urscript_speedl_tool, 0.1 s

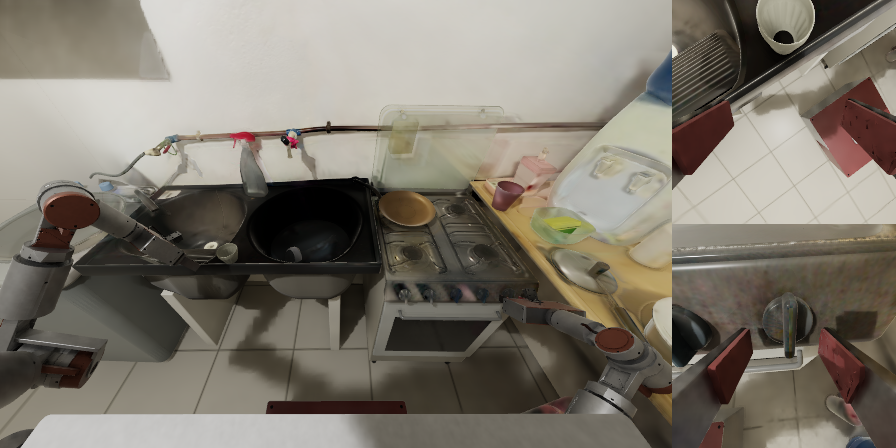R 575 683 397, 6 69 72, 100 0 -9, 52. L -447 530 438, 28 93 23, 82 -11 -55, 84. Base. Camera 657, 0 66 75, 100 0 0

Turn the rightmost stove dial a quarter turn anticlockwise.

speedl(in_tool([-0.006, 0.001, 0.000, 0.00, 0.00, 0.00]), a=5) # right
rq_move(131) # right
speedl(in_tool([0.012, -0.040, 0.037, -0.19, 0.73, 0.48]), a=5) # left
rq_move(0) # left
set_base([0.000, 0.000, 0.00])
